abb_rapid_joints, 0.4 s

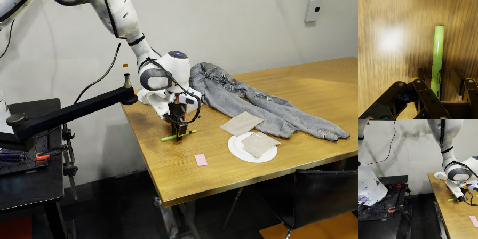R joints 4 52 -5 -103 11 155 -17, 624 -21 13, 0 1 -100, -11 99 1, 44. Camera 281 -1011 779, 28 79 -55, 95 -33 1
MoveAbsJ [3.9,52.0,-5.3,-103.1,11.5,154.9,-17.1], vmax, fine, tool0;
g_MoveTo 43.9;

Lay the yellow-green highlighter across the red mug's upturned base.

MoveAbsJ [4.2,51.4,-5.7,-103.3,11.2,154.1,-16.7], vmax, fine, tool0;
g_MoveTo 0.4;
